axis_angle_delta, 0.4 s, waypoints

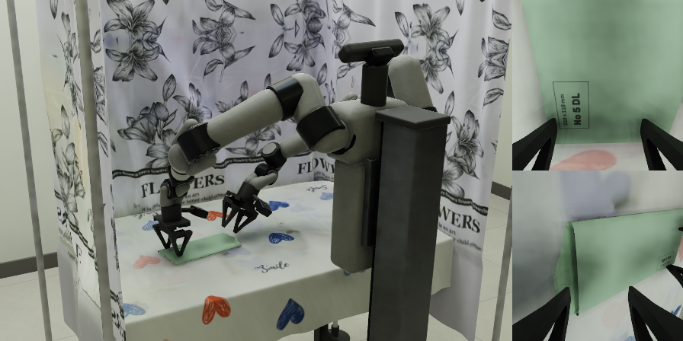R 410 136 46, -4 58 -81, -6 81 59, 49. L 416 323 21, -4 1 -100, -100 -4 4, 68. Camera -1131 1080 824, 79 -53 -32, -56 -83 0

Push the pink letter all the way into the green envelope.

right position: 0.3 -0.4 0.5; rotation: -0.96 -0.07 -0.29 0.4; gripper: 5.0
left position: -1.0 -0.4 -0.9; rotation: -0.28 0.95 -0.16 1.8; gripper: 6.9
